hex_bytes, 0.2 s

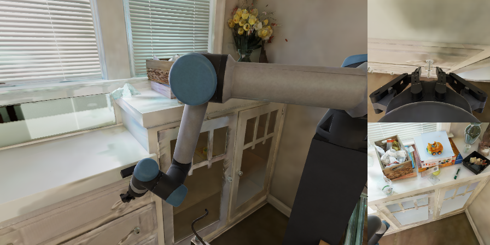R -219 614 643, -34 83 44, 79 0 61, 43. Camera 637, 0 38 93, 100 0 0

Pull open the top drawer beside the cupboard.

8088028238008008007E5
